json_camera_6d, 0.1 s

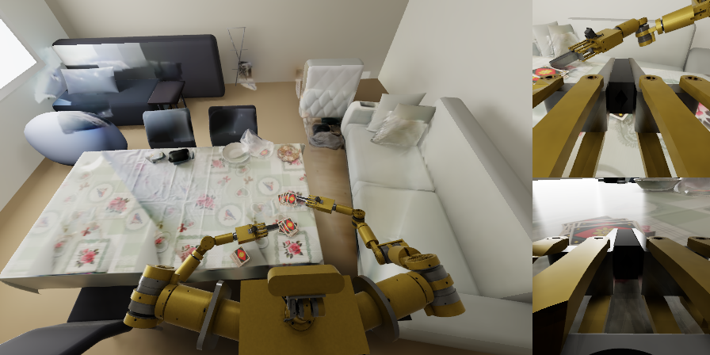R 215 135 1396, -86 -20 47, 46 -70 55, 0. L 55 277 1192, 95 -16 27, 30 75 -60, 0. Camera 1201, -1 -62 -79
{"right": {"position": [0.215, 0.135, 1.396], "rotation": [-0.222, -0.689, -0.690, 0.460, -0.698, 0.548], "gripper": 0.000}, "left": {"position": [0.055, 0.277, 1.192], "rotation": [0.111, -0.646, -0.755, 0.297, 0.747, -0.596], "gripper": 0.000}}

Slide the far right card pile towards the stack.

{"right": {"position": [0.211, 0.134, 1.396], "rotation": [-0.224, -0.687, -0.691, 0.458, -0.700, 0.548], "gripper": 0.000}, "left": {"position": [0.055, 0.277, 1.192], "rotation": [0.110, -0.646, -0.755, 0.297, 0.747, -0.596], "gripper": 0.000}}
